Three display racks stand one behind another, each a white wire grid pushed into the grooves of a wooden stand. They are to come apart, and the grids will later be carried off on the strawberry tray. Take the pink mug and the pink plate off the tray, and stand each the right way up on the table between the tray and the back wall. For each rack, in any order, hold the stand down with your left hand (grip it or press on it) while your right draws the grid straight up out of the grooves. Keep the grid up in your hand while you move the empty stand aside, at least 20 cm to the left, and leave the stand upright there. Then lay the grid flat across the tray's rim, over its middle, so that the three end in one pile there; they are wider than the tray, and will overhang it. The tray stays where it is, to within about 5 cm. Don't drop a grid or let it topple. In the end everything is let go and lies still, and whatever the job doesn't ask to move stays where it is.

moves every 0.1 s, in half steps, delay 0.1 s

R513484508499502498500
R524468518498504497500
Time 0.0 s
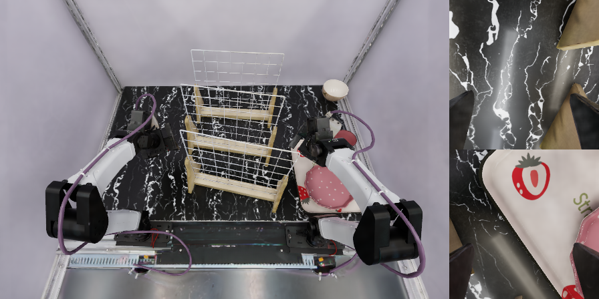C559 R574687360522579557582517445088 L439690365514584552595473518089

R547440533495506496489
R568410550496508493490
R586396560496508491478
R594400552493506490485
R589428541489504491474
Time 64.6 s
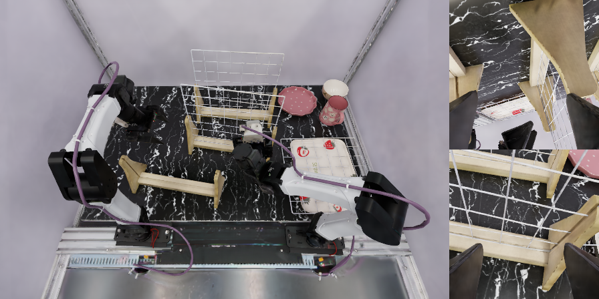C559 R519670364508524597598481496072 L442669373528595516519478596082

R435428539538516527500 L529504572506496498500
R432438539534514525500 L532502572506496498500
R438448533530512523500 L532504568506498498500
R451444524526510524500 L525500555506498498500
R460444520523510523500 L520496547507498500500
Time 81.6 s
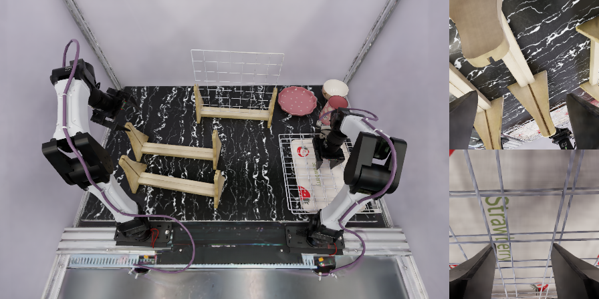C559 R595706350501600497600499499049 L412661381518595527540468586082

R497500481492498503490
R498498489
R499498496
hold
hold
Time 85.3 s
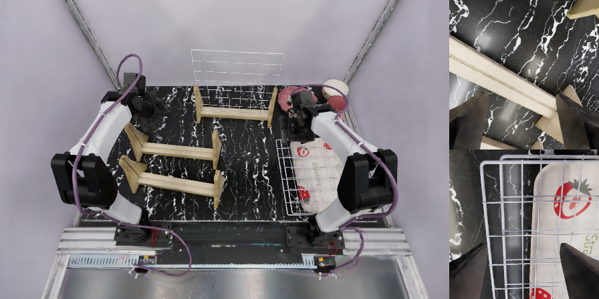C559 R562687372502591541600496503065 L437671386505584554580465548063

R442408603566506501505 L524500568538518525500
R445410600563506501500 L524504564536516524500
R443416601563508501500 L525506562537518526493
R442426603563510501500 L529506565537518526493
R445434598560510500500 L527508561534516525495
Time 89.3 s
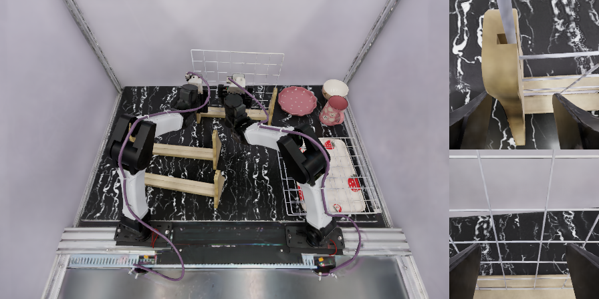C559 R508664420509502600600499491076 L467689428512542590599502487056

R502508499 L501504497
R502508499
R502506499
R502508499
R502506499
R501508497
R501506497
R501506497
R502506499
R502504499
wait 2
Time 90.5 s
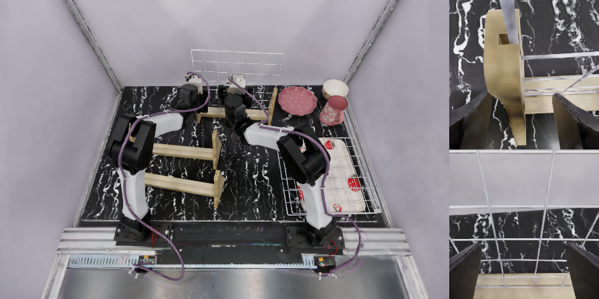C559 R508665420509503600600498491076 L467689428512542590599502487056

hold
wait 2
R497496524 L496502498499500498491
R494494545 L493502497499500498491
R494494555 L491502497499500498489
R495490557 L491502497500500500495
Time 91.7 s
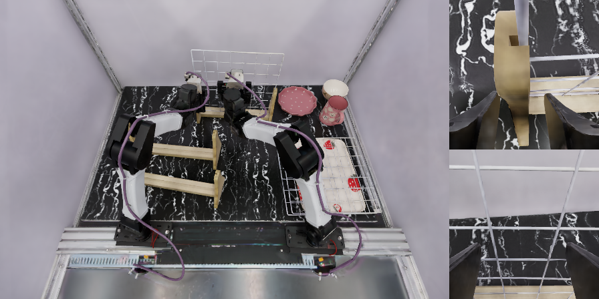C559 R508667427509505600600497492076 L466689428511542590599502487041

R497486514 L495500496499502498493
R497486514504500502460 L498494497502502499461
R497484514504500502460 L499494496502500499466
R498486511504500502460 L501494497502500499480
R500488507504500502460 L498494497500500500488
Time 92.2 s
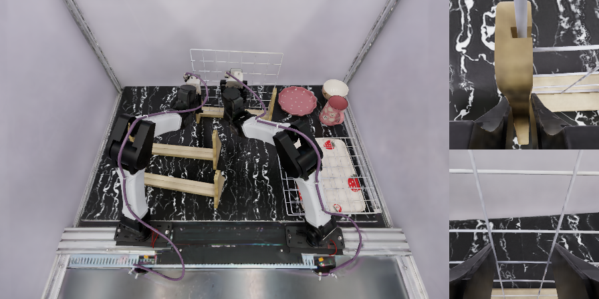C559 R507666428508505600600497492049 L466690428511542590599501487014

R502488506504502502460 L501494497500502500488
R502488506504502502460 L501494497500502500488
R504488502 L501500497
R505490497 L502504496
R505476497 L504504495
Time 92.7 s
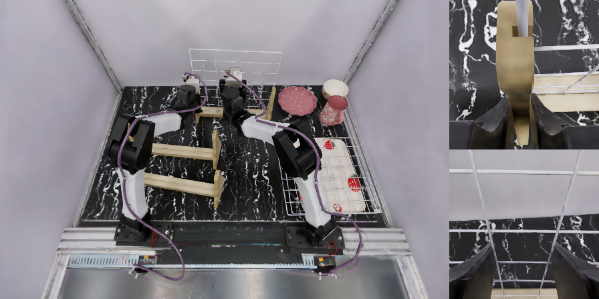C559 R506666429507505600600497493049 L465690428510542590599500488014

R505462497 L504504495
R505444497 L504504495
R504428495 L504504495
R505406494 L504504495
R507386493507502503490 L504504495
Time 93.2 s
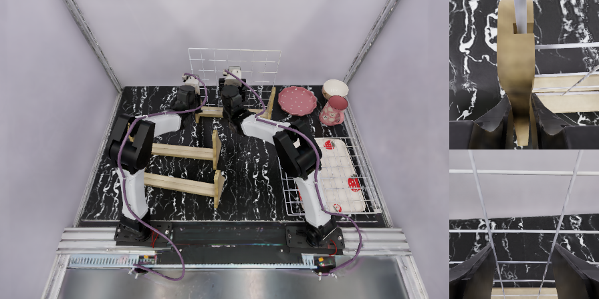C559 R506665429508507599600495493049 L465690428510541591599500489014

R508360490509502506490 L504506495
R509336489512502507490 L504506495
R510344486516502509490 L504506495
R513356484518500509490 L505506494
R514372481520500511490 L505506494
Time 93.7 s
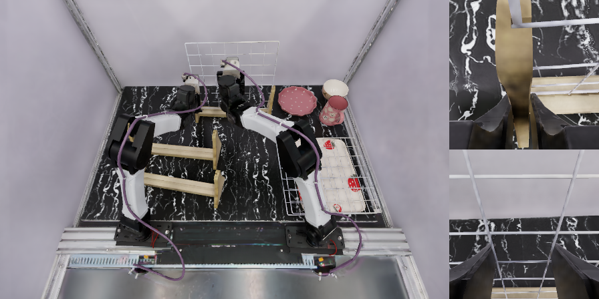C559 R505659430508512599599493493049 L465689428510541591599501489014

R514352481520500508490 L504508495
R512332482518502509490 L502506496
R512340482518502509490 L502506496
R514356481518502509490 L502506496
R517370479518502509490 L502508496
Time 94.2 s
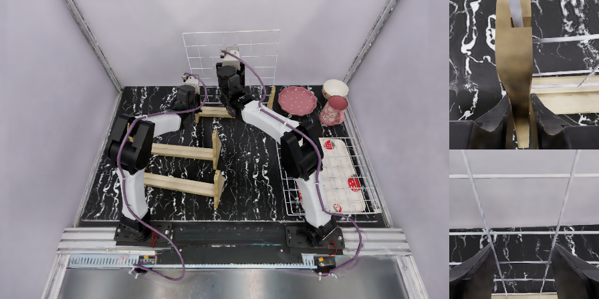C559 R505649431508511599600493493049 L465689428510541591599501488014

R515360480517502508490 L502508496
R515342480518502509490 L502506496
R515352480518502509490 L502506499
R515366480516502509490 L502506499
R515398480512502507490 L502506499
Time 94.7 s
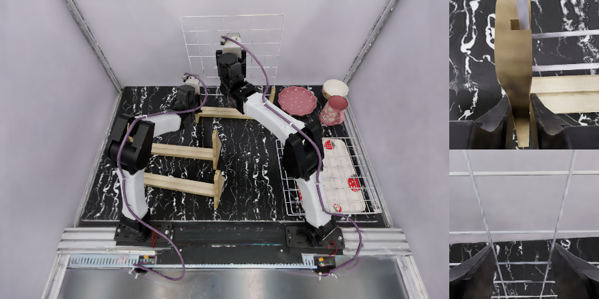C559 R505636431508508599600495493049 L465689428510541590599501488014

R513400479512502507490 L502504499
R509408482511502505490
R509416484511500505490
R507426486508500504490
R505446489
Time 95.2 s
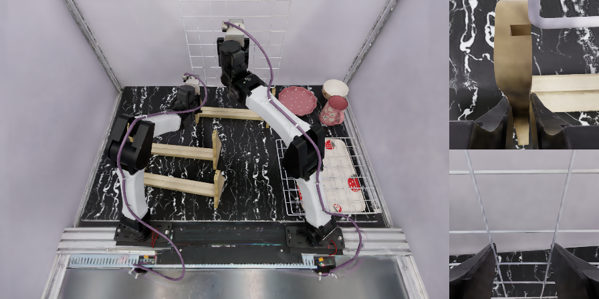C559 R506623430508504600600498492049 L465690428511542590599501487014

R503462491
R500472493
R500476493
R500476493
R499476491
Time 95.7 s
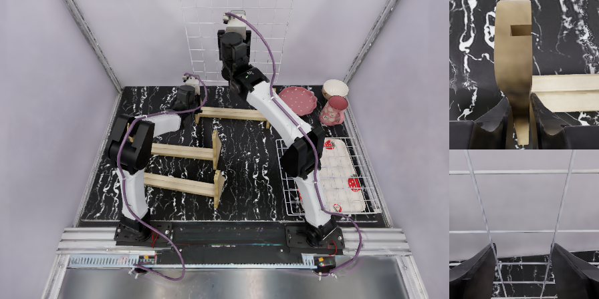C559 R506619430508505600600497492049 L465690428511542590599501487014

R500478490
R500480490
R499480491
R499480491
R499478491507500503490
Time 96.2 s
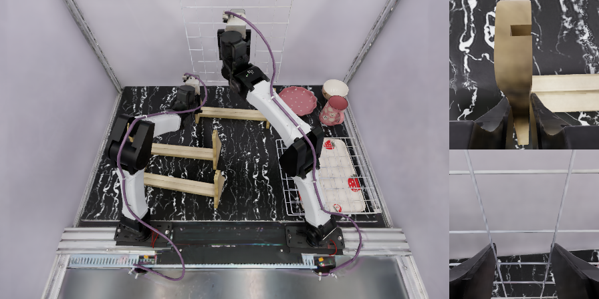C559 R507619430508506599600496492049 L465690428511542590599501487014

R499478491507500503490
R499480491507500503490
R500482493
R500484493
R504486492
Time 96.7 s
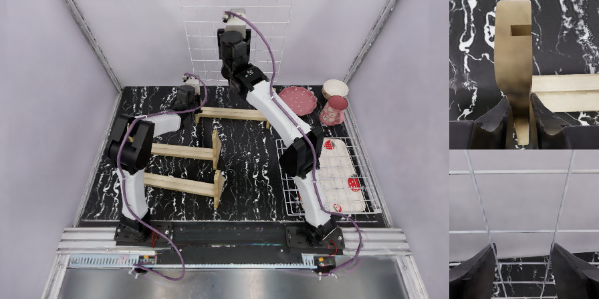C559 R506619430508505600600497492049 L465690428511542590599501487014

R506484491
R507484493
R507480493
R507480493
R505484494
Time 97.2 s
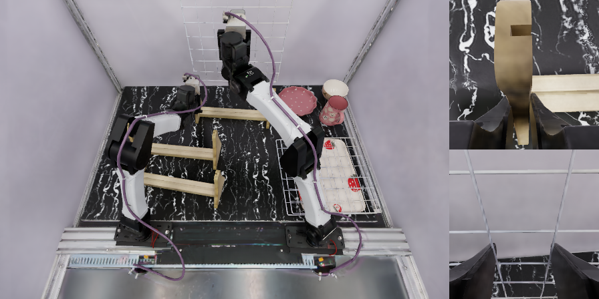C559 R507618429508504600600497492049 L465690428511542590599501487014

R502490496
hold
R498508504
R496510505
R496510505
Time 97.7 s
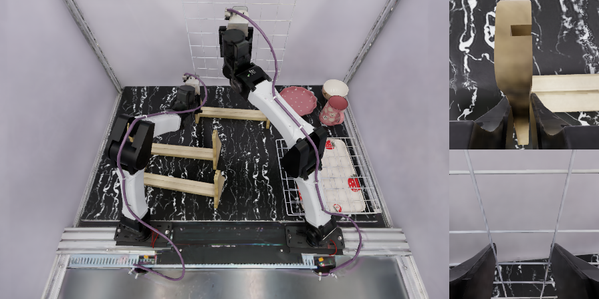C559 R508615429509502600600498491049 L465690428511542590599501487014

R495510503
R496510505
R496510505
R498510504
R497510502 L498488501501496497490
R495510503 L496474501500494493490
R495510503 L482462502499492488490
R498508504 L469450504498488487490
R498508504 L447448507499488488490
R497508502 L420448511501486487490
R497508502 L397448519505482487490
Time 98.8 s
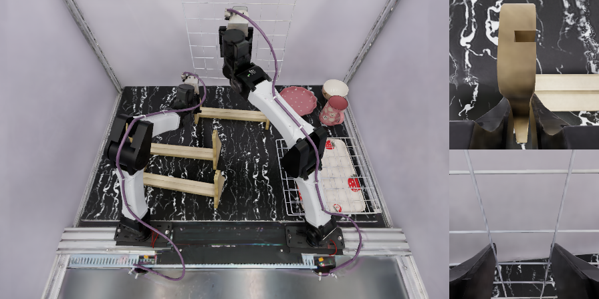C559 R508615429509503600600498491049 L462690427511546588599499488013

R498508504 L383448524508480487490
R498508504 L401446521512480489490
R498506504 L404446519512482489490
R498504501 L410446517513486491490
L426446516515490490490
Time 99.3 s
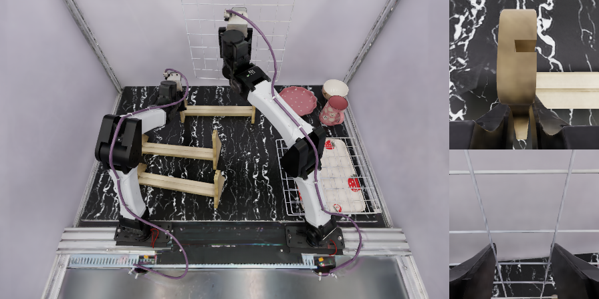C559 R507617429509503600600498491049 L445690429504549587600498497013

R502496499 L413446518515488490490
R502496499 L403446520514486493490
R502496499 L416446518514486493490
R501496497 L408444521515486494490
R502496499 L405444524515486494490
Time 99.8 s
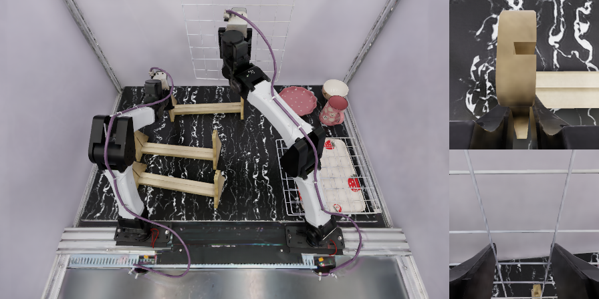C559 R507617429509504600600498491049 L432690431501549587600497501013

R501496497 L418444525515488494490
R502496499 L407446527517486496490
R501496497 L402446530517486496490
R502496499 L418446532519488497490
R517508489492498498490 L425460536520492501490
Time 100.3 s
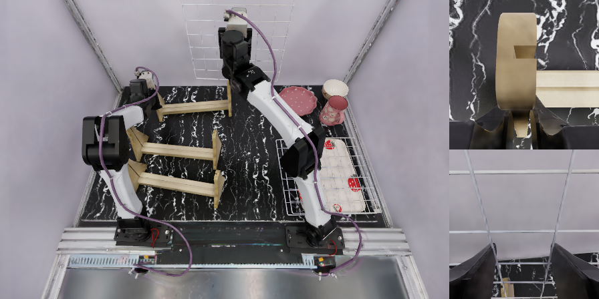C559 R507617429509504600600498491049 L415690431495551586600497507013

R533518480483498500490 L435474537521496505490
R553534464472496497490 L455480538521502505490
R570536450467496498490 L466486532521502505490
R586530442467496501490 L470492527518500505490
R585524437469498504490 L474492522514498503490
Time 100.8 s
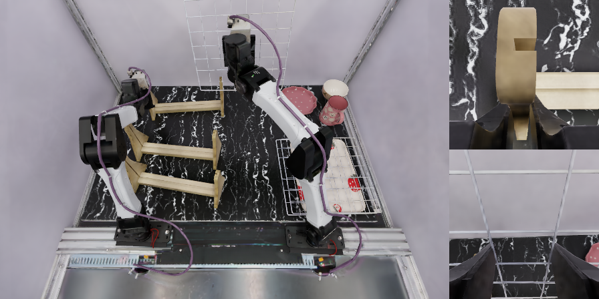C559 R514626425507519598600493495049 L410690434495547588600500505013

R576530434467498505490 L475492517513496501490
R569542434466498504490 L476492514510496500490
R549544445471498503490 L476492514510494500490
R551554444470500501490 L476492514510494500490
R554554441470500501490 L476494514510494500490
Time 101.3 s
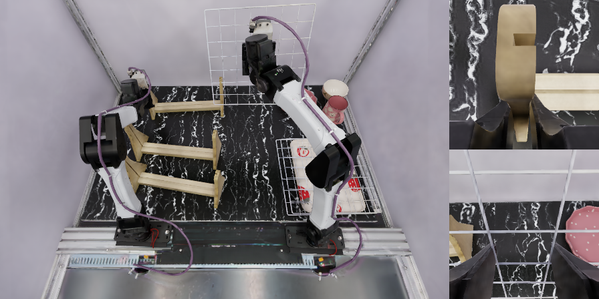C559 R526630415506535593600494496049 L409690434496546589600500504013

R563558433468502502490 L477494513508494502490
R556540440473502504490 L480494509507494500490
R557536437475504502490 L483494504506494501490
R555538436473504504490 L485494503503494501490
R562552427470504501490 L489494502
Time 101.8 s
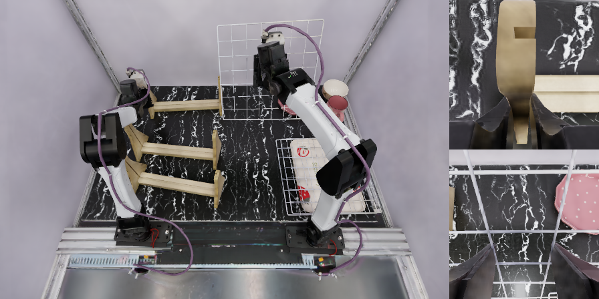C559 R535638406506550587600494497049 L408690436495543590600500505013

R554548437472504502490 L494494502
R554550434472504502490 L496494501502498499540
R553550432471504503490 L496494501502498499540
R559558423468504502490 L497494499503498501537
R552548434471504500490 L506492501501502502505
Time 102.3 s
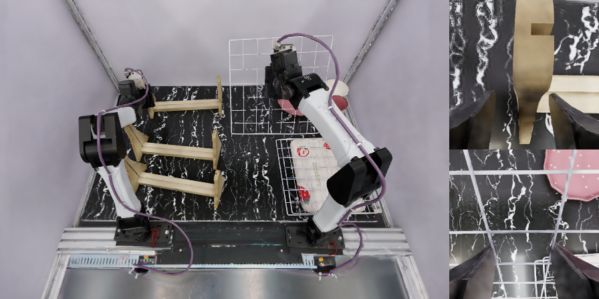C559 R545646396506563578600495496049 L405691435493543590600499508052

R552550431471504500490 L514492503
R551552429470504501490 L514492503
R557562420465504502490 L514492503
R552554431468504500490 L511492502
R552554431468502500490 L508492502
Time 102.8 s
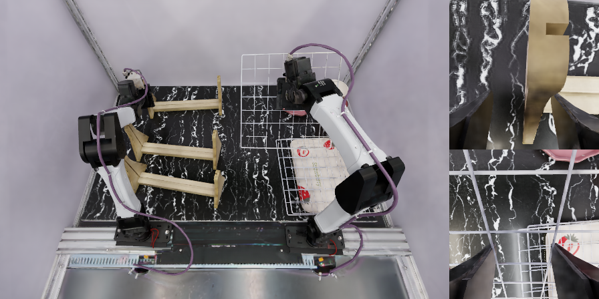C559 R555653386507574567600496494049 L405691435493543590600499508054

R554558430467500501490 L506492501
R564566423462498501490 L503492501
R555556431466496499490 L503492501
R551554429466494499490 L504486499
R548556424465492502490 L503482498
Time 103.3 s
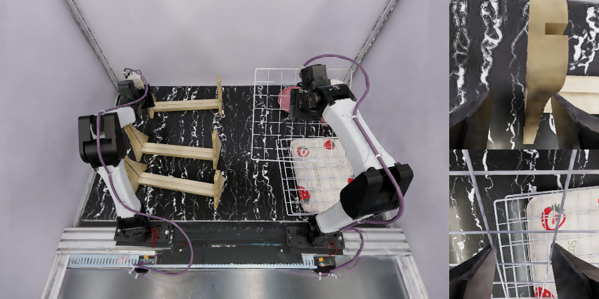C559 R565661379507583556600497492049 L405691435493543590600500508054

R555564414461494503490 L504476495
R548556421465496502490 L504474495
R545554421465494502490 L503468493
R542556416463492503490 L503458491
R548562407460492505490 L503448491
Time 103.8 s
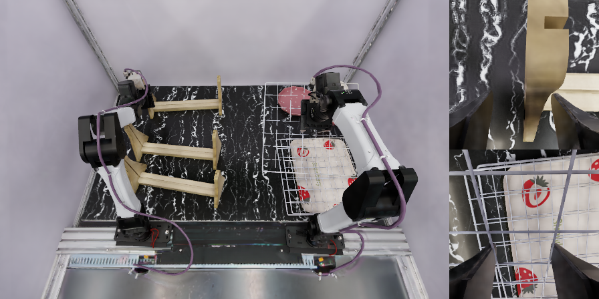C559 R574668370504590544600498494049 L405691435493545589600500508054

R544554415462494504490 L503448491
R541556414462494504490 L503446491
R538558416462492504490 L504448488
R544568408457492505490 L503448486
R538560414460494505490 L504450488
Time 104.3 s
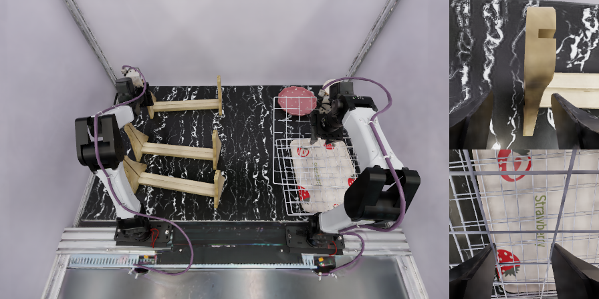C559 R584675362504595532600498494049 L405686433493544589600500508054

R536566418458492506490 L504448481503500501505
R532574423455490509490 L504448473503500501505
R537590419451490509490 L504446466
R527582426453492510490 L504456466
R520582433456490510490 L503468462
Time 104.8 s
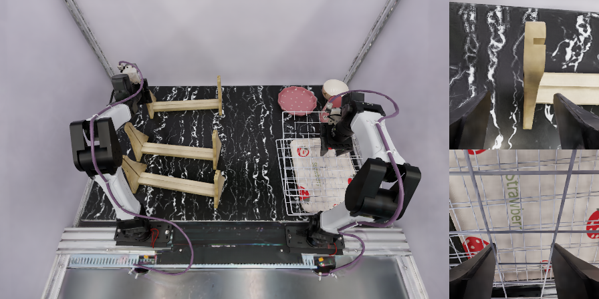C559 R595686353503599515600498495049 L405677430493541591600501508058

R513572445462490509490 L502480460
R512572451464490508490 L500488457
R511570449467492508490 L499486460
R507562449468494507490 L501484466
R502546450473494506490 L502488474
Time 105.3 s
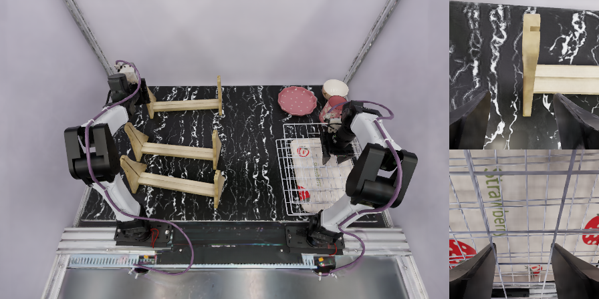C559 R598694351501600507600499499049 L406674426493542591600501508058

R496540452476496507490 L501490477
R492540452476496507490 L499492477
R491542451476498507490 L499490477
R490544449474498508490 L499486477
R490544449474500508490 L497484478
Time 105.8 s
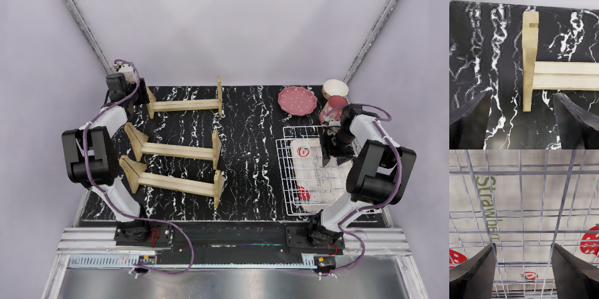C559 R599699351500600506600500500049 L406672424493542590600501508058

R490542449476500507490 L497484478
R490536449476500507490 L495490479
R488530447476500507490 L495494482
R488526447476500507490 L494496485
R488524447476500507490 L494498485
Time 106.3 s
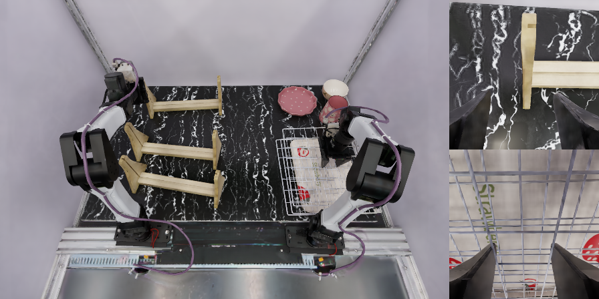C559 R599701352501600507600499500049 L407670423493542591600501507058

R489524445474500508490 L494498485
R489524445474500508490 L494498487
R488520447476500507490 L493498493
R490512461482500505490 L496500498
R492502474488498503490 L499504498
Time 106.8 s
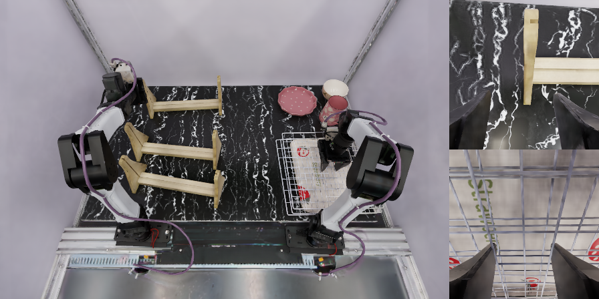C559 R599704348498600500600502500049 L406669421493542590600501507058

R497498488494498502490 L500504500
R498498494
hold
hold
hold
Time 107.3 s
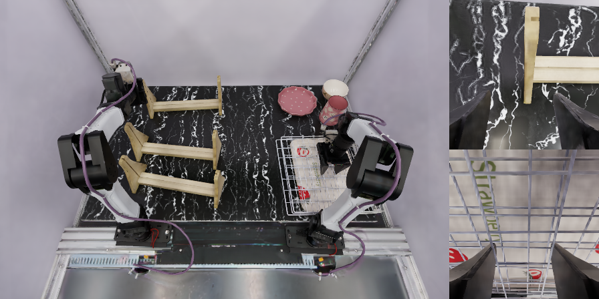C559 R598704345497600496600503501049 L406669421494543590600500507058

hold
R501508502
R501516502
R501520502
R501522504
R502516506503500498514
R503510508503500498513
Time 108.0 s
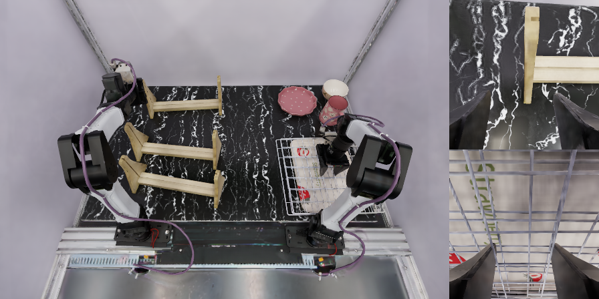C559 R598706345497600495600503501049 L406669421494543590600500507058

R501508504502500499513
R499506506
R499506506
R499506506
R501506504
R499488503
R498470501
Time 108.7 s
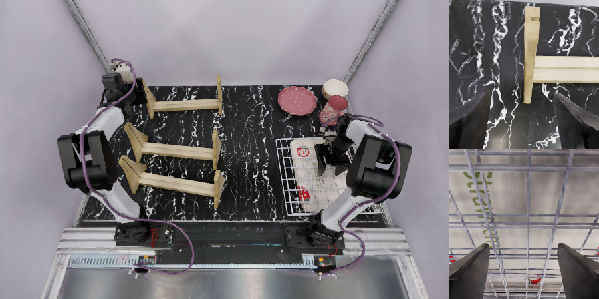C559 R598707344498600495600502501061 L406669421494543590600500507058

R498438501506502501500
R499408503510502500500
R502376506521502498508
R502354503529500497508
R501362494532500498512
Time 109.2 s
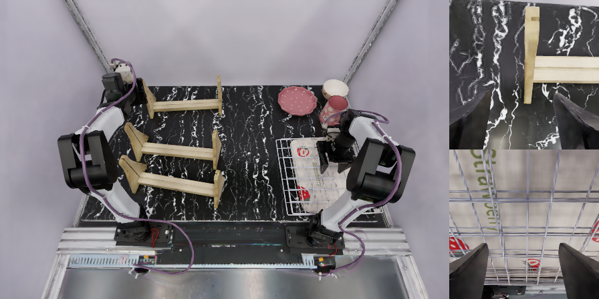C559 R599695345499600499600501501068 L406669421494543590600500507058

R497376488532500500507
R492418488522500504500
R492450496513498505500
R493470500508498504500
R496476508508498504500
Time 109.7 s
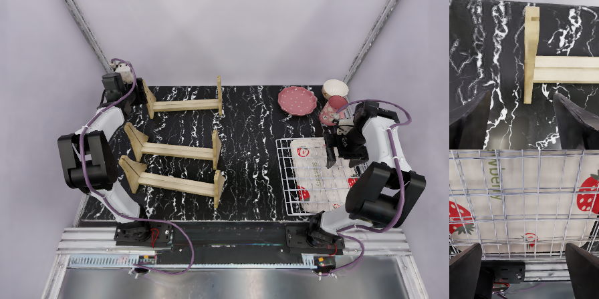C559 R599683342499600509600500500075 L406669421494543590600500507058

R497476509508498502500
R498476511508498502500
R500478510510500500500
R500484507507500500500
R499490503
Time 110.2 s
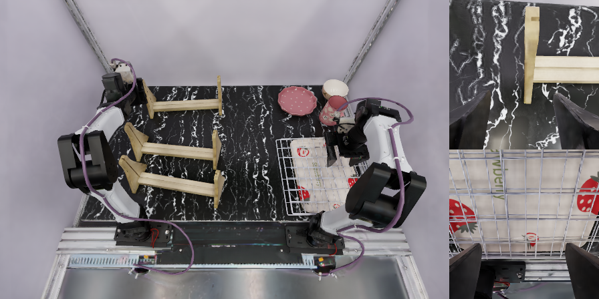C559 R598681343498599511600502501075 L406669421494543590600500507058

R500492500
R501496502
hold
hold
hold
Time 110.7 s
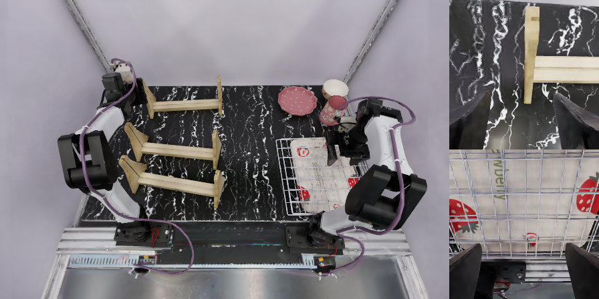C559 R598680343498599512600501501075 L406669421494543590600500507058

hold
hold
hold
hold
hold
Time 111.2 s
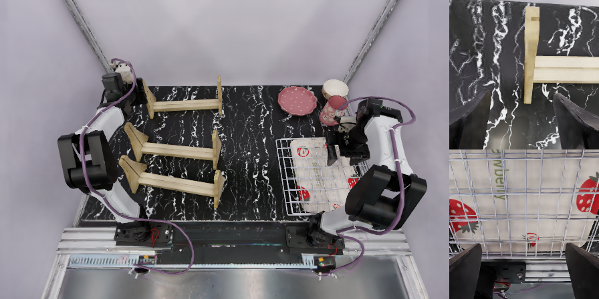C559 R598680343498599512600501501075 L406669421494543590600500507058

hold
hold
hold
hold
hold
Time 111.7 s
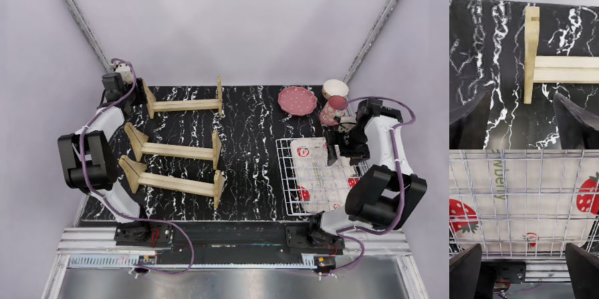C559 R598680343498599512600501501075 L406669421494543590600500507058

done
